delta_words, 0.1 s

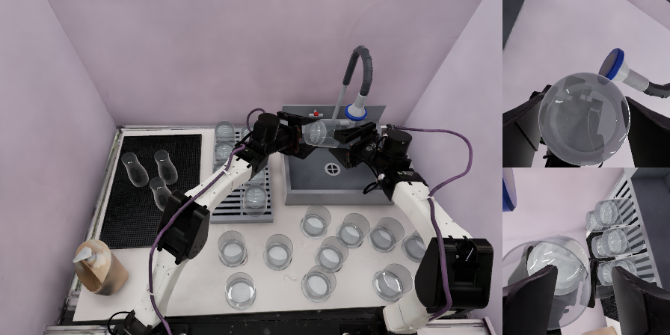R 252 681 570, -45 30 84, 24 95 -21, 54. L 194 671 598, 78 22 58, -10 -87 47, 71. Camera 934, 1 82 57, 100 -1 0

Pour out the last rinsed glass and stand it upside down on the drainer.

R right 32 up 3 near 27 tipnear 2 cw 1 tipright 1 open 1 L up 1 near 1 tipaway 0 close 41
